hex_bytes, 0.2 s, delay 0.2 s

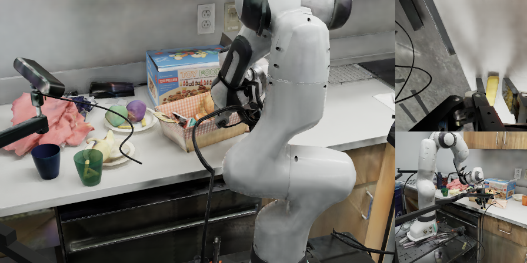R 193 803 1329, 30 95 0, -1 0 100, 26. Camera 1016, 0 49 87, 100 0 0

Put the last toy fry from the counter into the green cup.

8038078097F8813803FFE
